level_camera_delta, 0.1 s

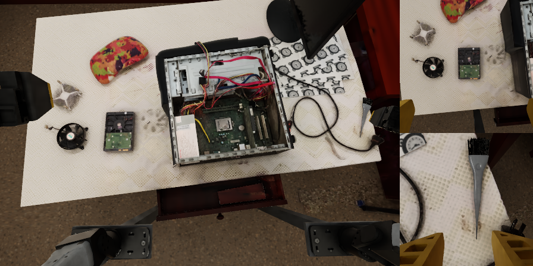R 581 603 192, 11 92 37, 95 1 -32, 36. L -283 274 124, -2 89 45, 100 1 3, 93. Camera 706, 0 97 24, 100 0 0

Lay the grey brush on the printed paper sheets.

R516520513502503498499
